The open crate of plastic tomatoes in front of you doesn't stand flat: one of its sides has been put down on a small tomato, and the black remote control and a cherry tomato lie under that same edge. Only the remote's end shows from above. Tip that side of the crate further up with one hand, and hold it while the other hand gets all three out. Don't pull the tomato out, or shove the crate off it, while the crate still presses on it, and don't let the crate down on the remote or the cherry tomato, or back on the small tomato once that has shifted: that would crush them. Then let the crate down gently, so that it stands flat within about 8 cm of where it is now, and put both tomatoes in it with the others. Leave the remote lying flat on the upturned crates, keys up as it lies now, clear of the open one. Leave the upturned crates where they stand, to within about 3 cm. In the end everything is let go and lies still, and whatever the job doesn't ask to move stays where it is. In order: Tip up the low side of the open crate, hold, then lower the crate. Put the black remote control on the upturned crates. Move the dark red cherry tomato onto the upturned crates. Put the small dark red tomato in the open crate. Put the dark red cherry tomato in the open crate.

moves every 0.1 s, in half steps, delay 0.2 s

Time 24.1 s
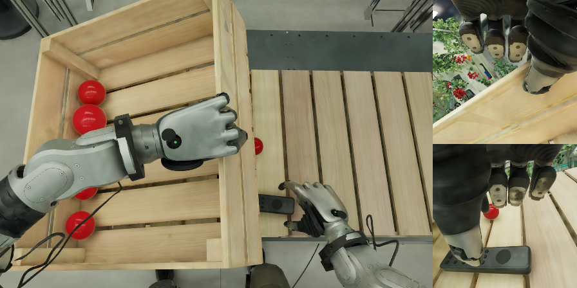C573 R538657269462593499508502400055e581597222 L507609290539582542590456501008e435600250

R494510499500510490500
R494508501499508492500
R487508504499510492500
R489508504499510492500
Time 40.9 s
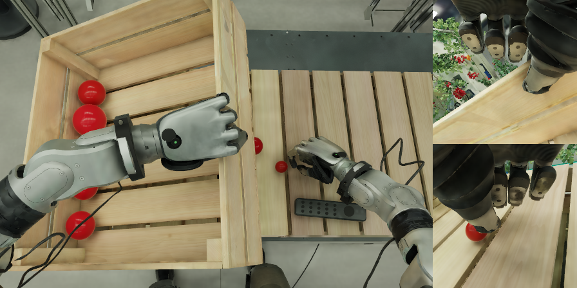C573 R547670291468593483546499411002e573610242 L507609290539582542590456501007e435600250

R444464524505514493531
R446476524503514492515
R460480520503510492500
R467486517505508495522
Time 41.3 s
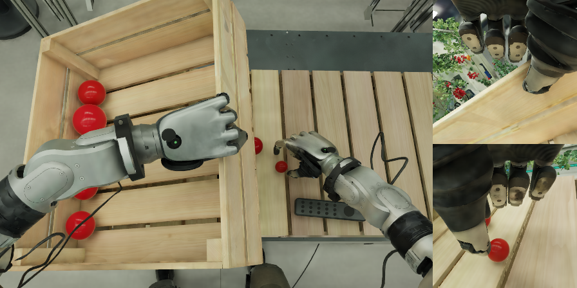C573 R540664293471595486541498409040e575606240 L507609290539582542590456501007e435600250

R474490514505506497521
R475492514505504497511
R482494511503502496500
R482496509503502496500
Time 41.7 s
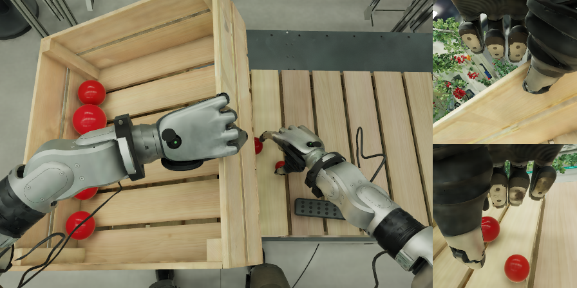C573 R534662295473595488536498407060e574607241 L507609290539582542590456501007e435600250

R485496508503502494500
R482496509505502495500
R485494508505502497500
R491496507
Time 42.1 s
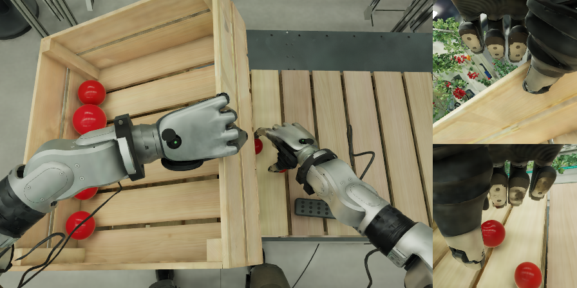C573 R531662296474596488534497406061e573608243 L507609290539582542590456501007e435600250

R495494505
R495494503
R497494504
R497494504
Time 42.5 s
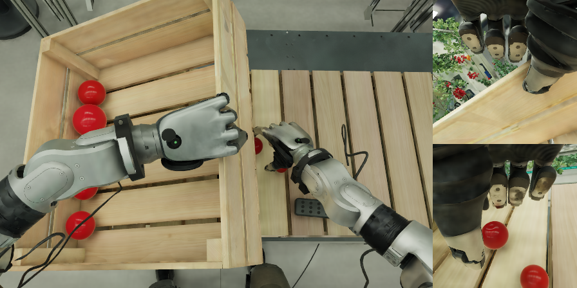C573 R530662297474596489532497405061e573609243 L507609290539582542590456501007e435600250

R497496504
R497496504
R497496504
R497496504
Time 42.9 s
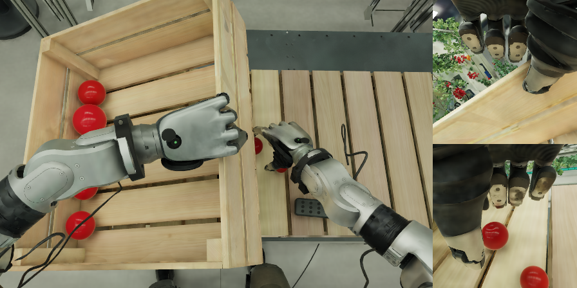C573 R530662297475596489533498406061e573609243 L507609290539582542590456501007e435600250

hold
hold
hold
hold
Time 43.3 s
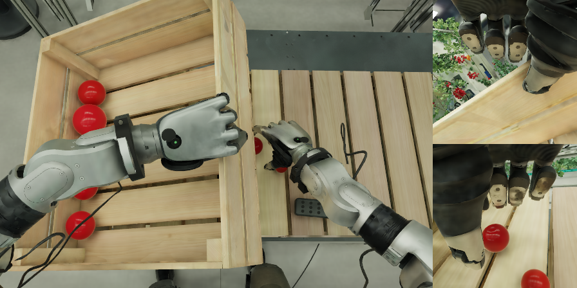C573 R529661297475596490533499406061e572610244 L507609290539582542590456501007e435600250

R496520516
R491534529
R496538526
R505540517
R504536511
R498534510
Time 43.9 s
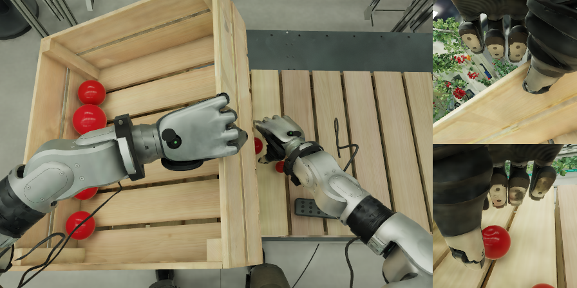C573 R527665302474596491533500406061e569613247 L507609290539582542590456501007e435600250

R503530507
R501522504
R502518502498498498496
R502518500
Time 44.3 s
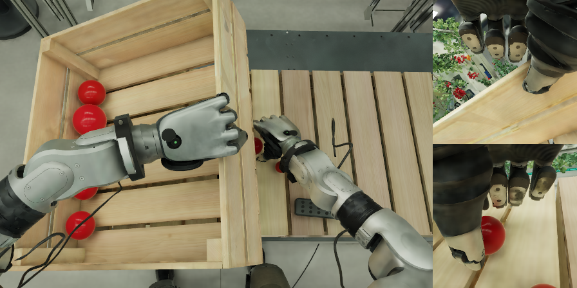C573 R527670304475596490533499406061e566615248 L507609290539582542590456501007e435600250

R502520500
R502520498
R500516500
R502512498
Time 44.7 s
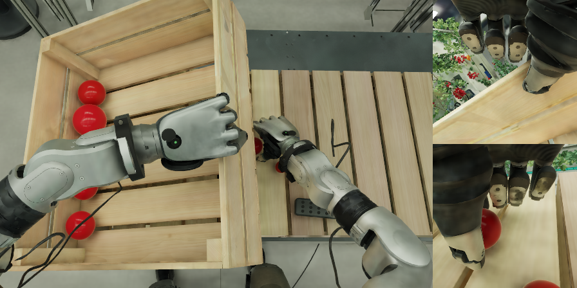C573 R527673304475596490533499406060e564616249 L507609290539582542590456501007e435600250

R500508498
R500504498
R500504498
hold
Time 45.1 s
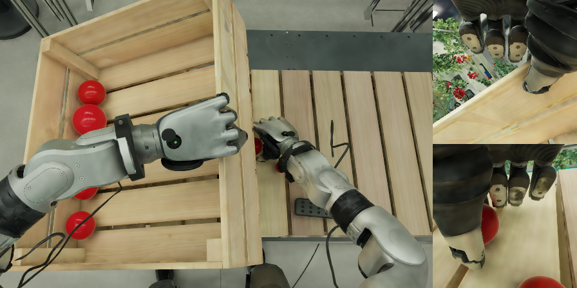C573 R527674305475596490533499406060e563617249 L507609290539582542590456501007e435600250

R500502498
R498502498
hold
hold
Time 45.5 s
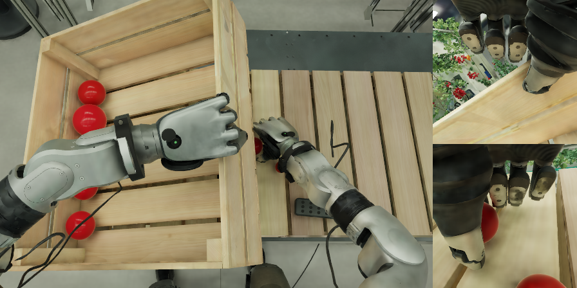C573 R527675304476596490533498406060e563617249 L507609290539582542590456501007e435600250

hold
R496500497500500500495
R494500497500500500495
R494500497500500500475
R498502498500502500477
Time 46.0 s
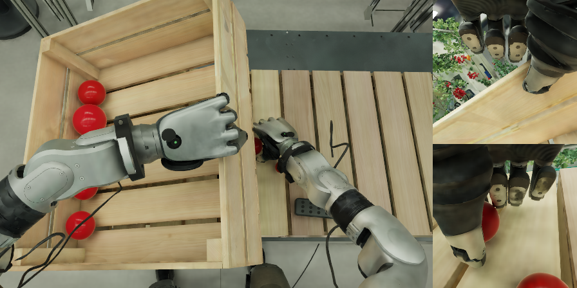C573 R527675304476596490534498406056e563617249 L507609290539582542590456501007e435600250

R501502496500500500491
R501502496
R503504496
R502502498
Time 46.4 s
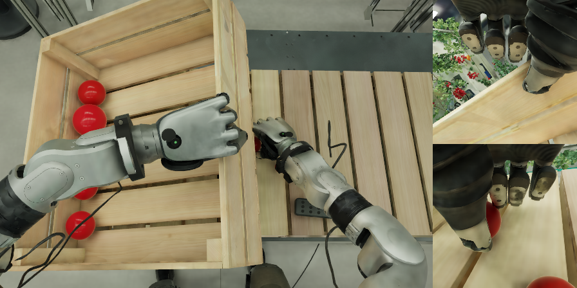C573 R526675304475596490534499406033e563617249 L507609290539582542590456501007e435600250

R519472497
R535440493
R552432492
R554442492
R560454489
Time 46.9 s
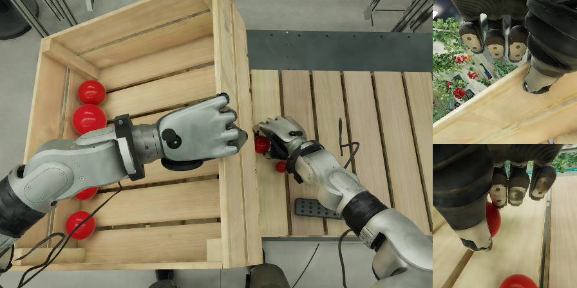C573 R532670303478597490534498406033e567613247 L507609290539582542590456501007e435600250

R541464494
R546442491
R559416487
R559398487
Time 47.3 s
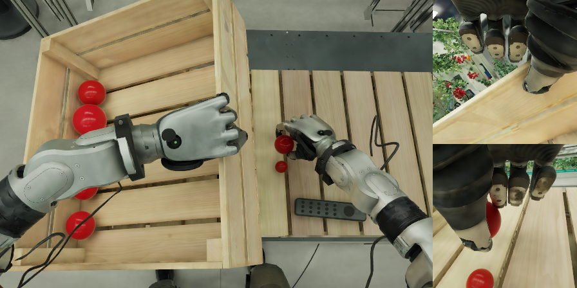C573 R542662301477597489534498406033e574605243 L507609290539582542590456501007e435600250

R532398489501500506500
R507432497503500507500
R500464502501502506500
R495488505
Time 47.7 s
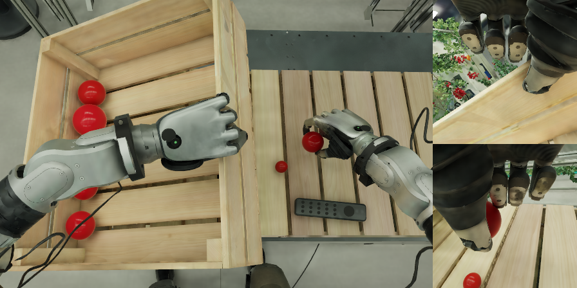C573 R551648298478597489534497406033e578594239 L507609290539582542590456501007e435600250

R501492504
R503492505
R503492505
R505494505
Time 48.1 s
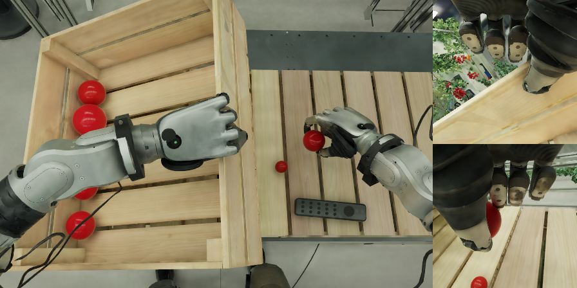C573 R550646297476596489535498406033e579592238 L507609290539582542590456501007e435600250

R504496503
hold
hold
hold
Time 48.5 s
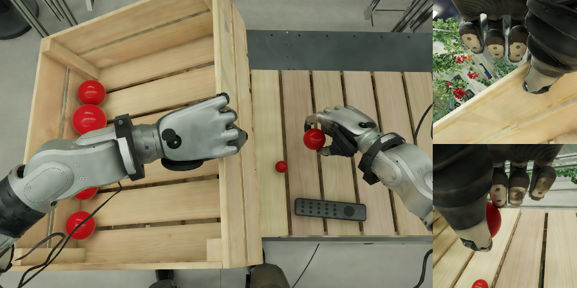C573 R550645298475596489534499406033e579592238 L507609290539582542590456501007e435600250

hold
R500500500500500500495 L508508499499500504496
R500500500500500500495 L516516500499500506496
R500502500500500500495 L518520499501500508496
R500500500500500500505 L518524499500500510496
L520526501500500510496
L522528501500500512496
